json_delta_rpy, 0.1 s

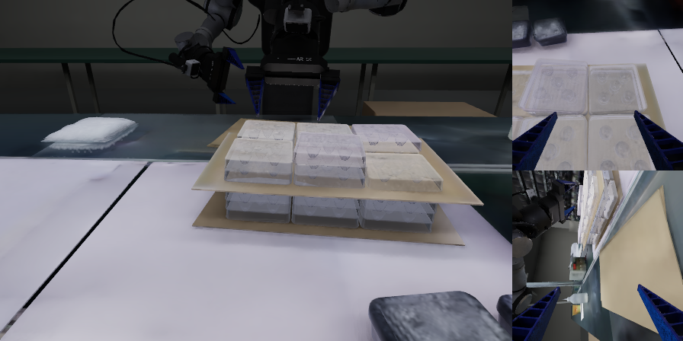R 188 -175 125, 78 59 -22, -7 -26 -96, 103. L 591 -39 154, 79 -9 -61, -9 -100 3, 102. Camera 1139 -62 298, -90 -5 -42, -6 100 -1

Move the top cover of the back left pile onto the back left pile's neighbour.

{"left": {"position": {"x": 10.4, "y": 8.3, "z": 0.9}, "rotation": {"roll": -0.4, "pitch": -0.7, "yaw": -0.7}, "grip": 1.00}}
